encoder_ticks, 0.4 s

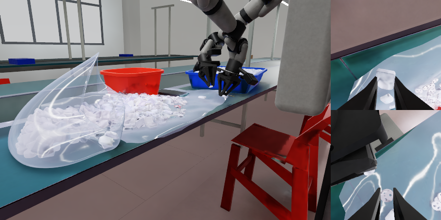R joints -55 42 -75 -55 11 -60 -80, 346 -208 68, -51 37 -78, 58 81 1, 16. L joints -60 -21 -100 -72 -40 -5 -76, 290 -210 36, 25 16 -95, 22 95 22, 21. Camera -100 601 213, 62 -73 -27, -76 -65 0
1427,2524,1192,1427,2168,1367,1143,16,1363,1804,906,1234,1588,1995,1187,21

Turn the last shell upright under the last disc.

1427,2524,1192,1427,2168,1367,1143,10,1313,1921,953,1237,1516,1692,1449,11
